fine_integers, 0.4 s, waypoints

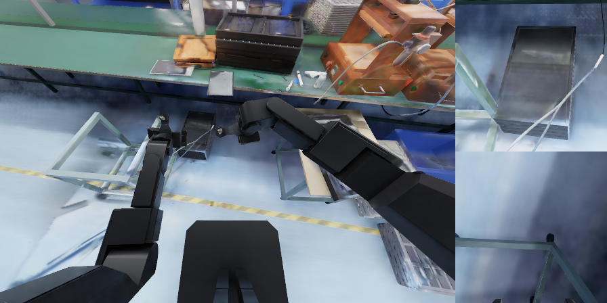R 547 -38 120, 27 1 -96, 95 17 27, 29. L 610 272 76, 85 9 -51, 2 -99 -16, 99. Base. Camera 217 24 581, 50 1 -87, 0 -100 0
54730,-3778,12007,18800,22439,2697,2917,60963,27230,7604,-26116,950,-14676,9900,0,0,0

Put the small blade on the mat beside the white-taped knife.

54723,-3759,12019,18796,22443,2704,2958,60956,27232,7593,-26121,949,-14666,9900,1941,-214,58
